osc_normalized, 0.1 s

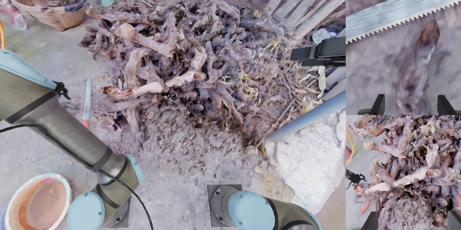R 330 -288 580, 53 58 -61, 32 -81 -49, 88. L 546 659 38, -5 -9 -99, -98 18 3, 69. Camera 75 -6 803, 45 -1 -89, -1 -100 1

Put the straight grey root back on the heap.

[0.000, 0.000, 0.000, 0.000, 0.000, 0.000, -1.00, -0.001, -0.001, -0.010, 0.000, 0.000, 0.000, -0.57]
